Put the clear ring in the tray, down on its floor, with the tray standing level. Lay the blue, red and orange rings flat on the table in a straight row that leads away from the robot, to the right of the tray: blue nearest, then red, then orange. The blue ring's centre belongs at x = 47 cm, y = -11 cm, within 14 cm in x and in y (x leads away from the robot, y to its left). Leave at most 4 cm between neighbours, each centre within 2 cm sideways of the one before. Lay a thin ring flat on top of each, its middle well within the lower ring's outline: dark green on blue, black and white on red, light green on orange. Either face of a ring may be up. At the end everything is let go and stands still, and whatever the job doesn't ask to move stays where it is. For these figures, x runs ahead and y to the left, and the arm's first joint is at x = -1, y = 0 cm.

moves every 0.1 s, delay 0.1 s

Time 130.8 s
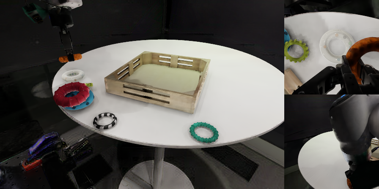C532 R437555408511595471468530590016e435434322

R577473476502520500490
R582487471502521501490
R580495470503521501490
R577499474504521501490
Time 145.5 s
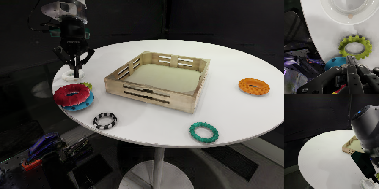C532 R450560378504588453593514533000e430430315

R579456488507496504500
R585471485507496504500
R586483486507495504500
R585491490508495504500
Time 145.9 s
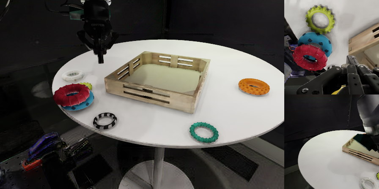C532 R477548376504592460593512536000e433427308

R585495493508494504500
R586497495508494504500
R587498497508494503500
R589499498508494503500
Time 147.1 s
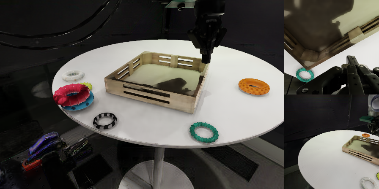C532 R553547368504599484589504546000e459440314

R592502504510495504500
R581520504509494505500
R570538505509494506500
R546549507508495506500
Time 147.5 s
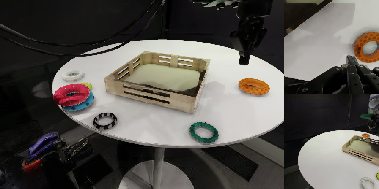C532 R581551366505600493587500549000e474455316

R527552509508495506500
R513537510506496505500
R507520511506497503500e510521505
R504504511505497502500e504511503
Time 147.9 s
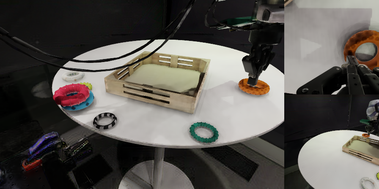C532 R587566366501600496586501551000e482467317

R503495508504497501500
R502494507504497501500
R502495505503498501500
R502496503503498502500
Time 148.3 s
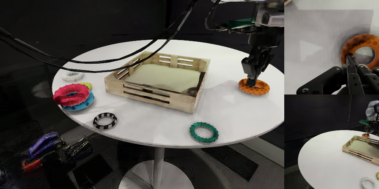C532 R587566368501600497586501552000e483468318

R502497503503498501500
R501497502502498501500
hold
hold
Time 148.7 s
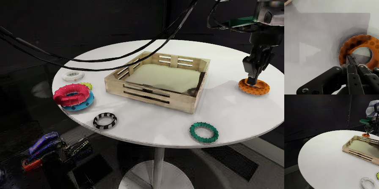C532 R588565369501600500585500553000e483468318

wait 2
R498500499
R498500499
R498500499
hold
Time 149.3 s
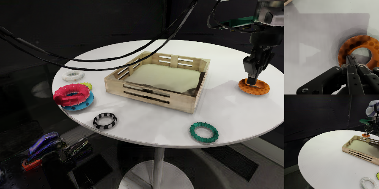C532 R588565369500600500585500553000e483469318

hold
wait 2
R500491499
R500483499
R498469500
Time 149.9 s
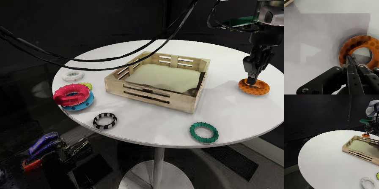C532 R588564369500600500585500553000e483468318

R495458500
R471453501500500501514
R449452502500501501505
R424465503500501501507
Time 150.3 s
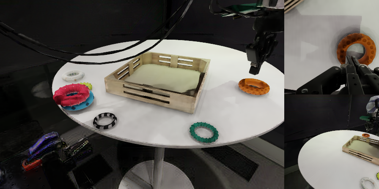C532 R586553371500600500584500554012e479462317

R406478501
R397489498499502500508
R394497495
R394499492499502497509
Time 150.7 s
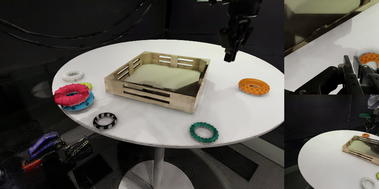C532 R562548375497600500584503554015e467447315

R395499491500502497505
R395498492500501497508
R396497493501501496500
R397496494501501496508
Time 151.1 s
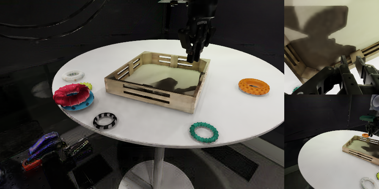C532 R535548377496600499584504554023e452434310

R398496495501501496505
R400496495501501496508
R402496496501501495500
R404496496502501495500
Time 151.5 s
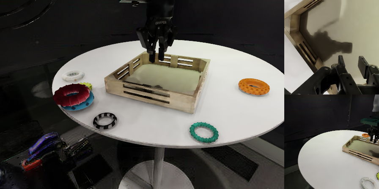C532 R507548379495600498584505553033e440427302

R405497496502501495500
R408502496502501494500
R410506496502501494500
R416522495502501494500
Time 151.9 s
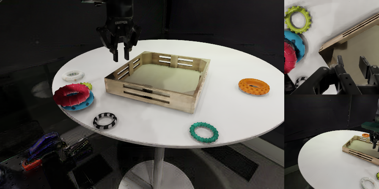C532 R479549381495600498584505553033e430423295

R422535495502501495500
R441536494502501495500
R457532494502501496500
R478520495503501496500
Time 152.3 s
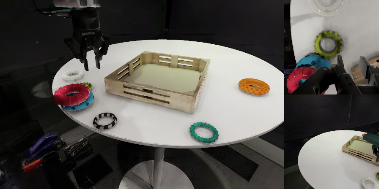C532 R458558381497600497584504553033e426422294

R491511497503501497500
R497505497503501497500
R498503498502501497500
R498502498502501497500
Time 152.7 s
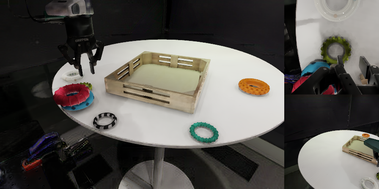C532 R456560380497600498584504553033e426422294

R498502498502501497500
R498502497502500497500
R499501497
R500499497
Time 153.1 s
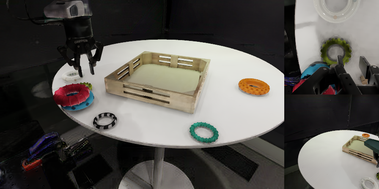C532 R456561381499600499585502553033e425422294

R502497497
R502496498
R502497499
R501498499
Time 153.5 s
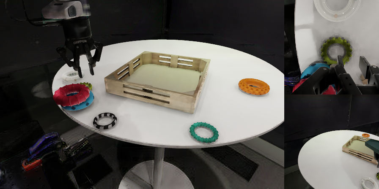C532 R456560380500600500585500553033e425422293

hold
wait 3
R500513501
R501526502
R501533503
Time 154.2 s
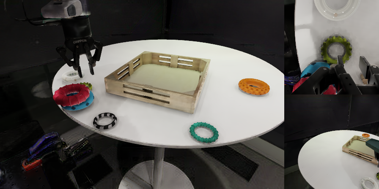C532 R456561379500600500585500553033e425422294

R501536504
R501531504
R501524505
R501516505
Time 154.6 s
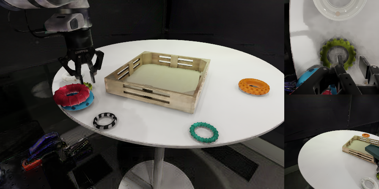C532 R456569379500600500584500554033e428423299

R502511505
R502507505
R502505505
R502505505
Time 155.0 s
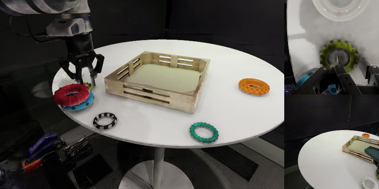C532 R456571379500600500584500554033e429424301

R502505505
R502505505500501500468
R502505504500501500468
R502503504500501500471
R501502503500500500480
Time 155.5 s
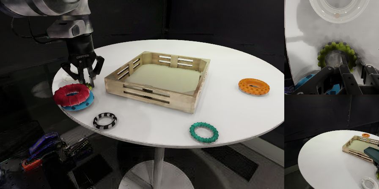C532 R456572380500600500585500553018e429424302

R501501502500500500486
R501501500500500500486
R500501500500500500486
hold
R500492502
R500483504
R503469506
